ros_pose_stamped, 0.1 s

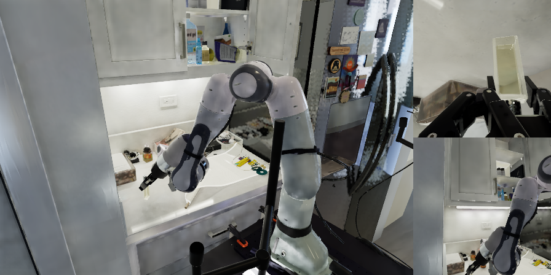R 533 320 65, 57 35 -74, -52 85 0, 38. Camera -361 667 678, 73 -56 -39, -61 -79 0
pose: {position: {x: 0.5331, y: 0.3203, z: 0.0650}, orientation: {x: -0.252, y: 0.899, z: 0.099, w: 0.344}}
gripper: {position: 0.0379}

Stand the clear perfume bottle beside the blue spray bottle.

pose: {position: {x: 0.5310, y: 0.3193, z: 0.0692}, orientation: {x: -0.252, y: 0.899, z: 0.099, w: 0.344}}
gripper: {position: 0.0000}
